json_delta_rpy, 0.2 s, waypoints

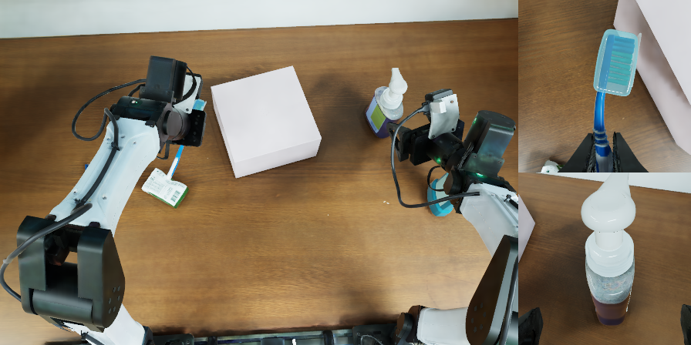R 412 -297 131, 82 27 -51, 31 -95 -2, 86. L 423 150 131, 41 -11 -90, -22 -97 2, 11. Camera 22 29 899, 36 -2 -93, -5 -100 0

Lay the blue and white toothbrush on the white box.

{"right": {"rotation": {"roll": 0.0, "pitch": 0.0, "yaw": 0.1}, "grip": 0.85}, "left": {"position": {"x": 28.5, "y": -60.4, "z": 17.2}, "rotation": {"roll": -0.1, "pitch": -0.2, "yaw": 19.7}, "grip": 0.00}}
